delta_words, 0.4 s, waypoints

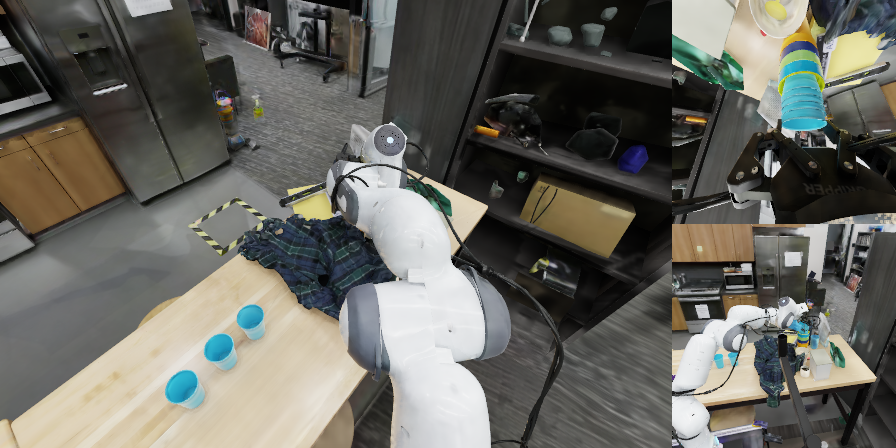R 110 598 825, -2 71 71, -100 0 -4, 74. Camera 904, 1 73 68, 100 -1 0

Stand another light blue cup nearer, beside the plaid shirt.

R up 108 near 1 close 14
